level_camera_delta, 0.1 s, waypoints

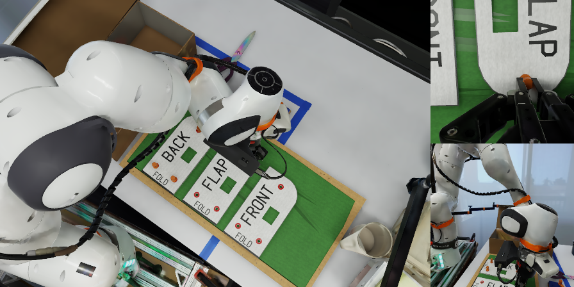R 14 1008 261, -14 98 -16, -79 -1 62, 12. Camera 1051, -5 96 28, 100 5 0

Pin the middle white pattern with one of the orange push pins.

R500490500500500499509
